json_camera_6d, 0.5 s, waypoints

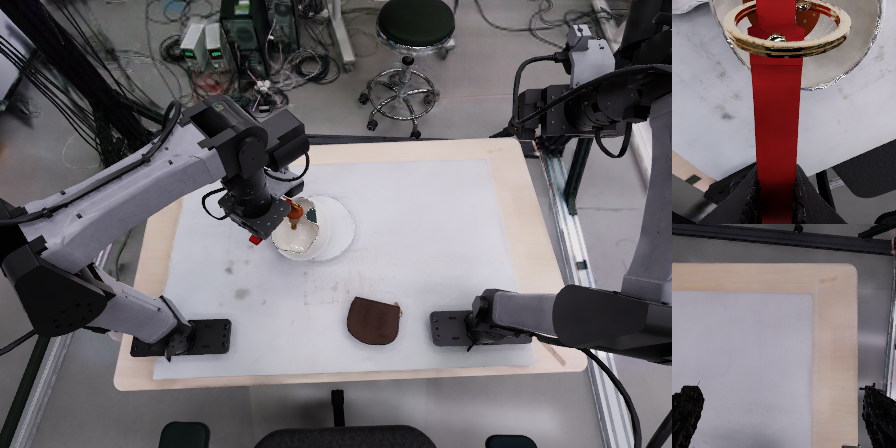R 329 -158 525, -1 -7 100, 100 -3 0, 94. L -133 13 602, -3 52 86, 83 49 -27, 16. Camera 737, -1 -40 -92
{"right": {"position": [0.329, -0.158, 0.525], "rotation": [-0.033, -0.997, -0.071, 0.999, -0.034, 0.004], "gripper": 0.094}, "left": {"position": [-0.133, 0.013, 0.602], "rotation": [0.555, -0.706, 0.441, 0.832, 0.486, -0.268], "gripper": 0.016}}

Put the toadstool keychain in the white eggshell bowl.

{"right": {"position": [0.329, -0.158, 0.525], "rotation": [-0.033, -0.997, -0.071, 0.999, -0.034, 0.005], "gripper": 0.094}, "left": {"position": [-0.131, -0.031, 0.579], "rotation": [0.748, -0.633, 0.199, 0.660, 0.682, -0.314], "gripper": 0.009}}
